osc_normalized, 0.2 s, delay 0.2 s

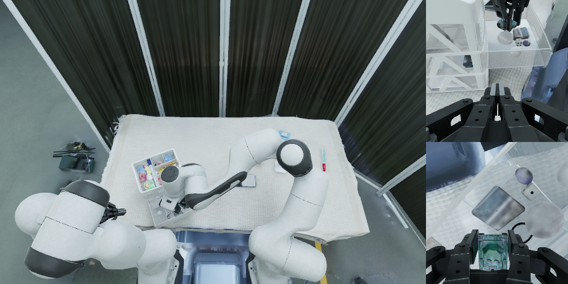R 248 164 98, 0 0 -100, 34 94 0, 32. L 187 421 156, 31 -76 -58, -92 -38 0, 1. Camera -161 -24 1243, 56 3 -83, 3 -100 -2

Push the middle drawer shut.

[-0.003, -0.002, -0.006, -0.006, 0.006, 0.003, -0.05, 0.000, 0.000, 0.000, 0.000, 0.000, 0.000, 0.99]
